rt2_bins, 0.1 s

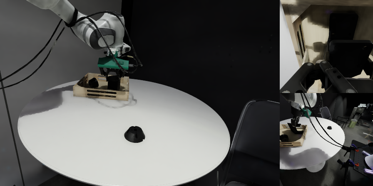R 797 134 80, 31 23 -92, -58 81 1, 56. Camera 194 -374 319, 82 44 -36, 51 -85 12

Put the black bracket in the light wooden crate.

0 128 128 128 127 127 128 33
